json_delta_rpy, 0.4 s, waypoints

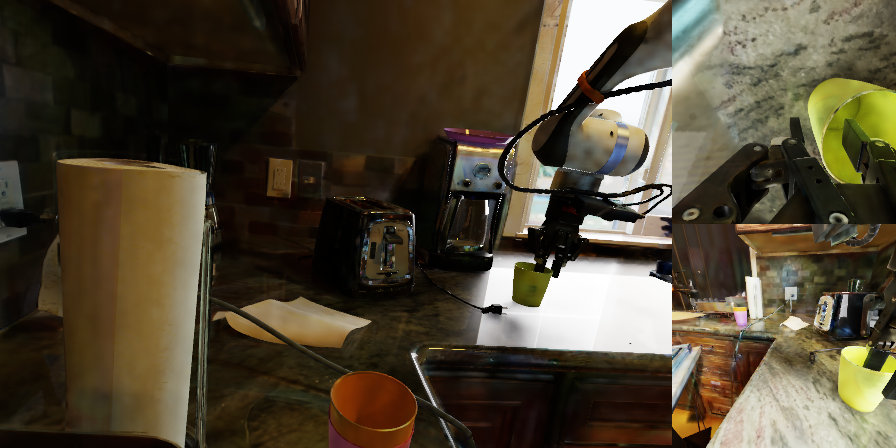R 437 -293 78, 5 10 -99, 49 86 11, 35. Camera 129 574 314, 76 -62 -21, -62 -78 8

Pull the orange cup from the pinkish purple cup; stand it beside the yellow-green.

{"arm": {"position": {"x": 0.4, "y": -1.6, "z": 52.0}, "rotation": {"roll": -0.7, "pitch": -0.2, "yaw": -0.1}, "grip": 0.45}}
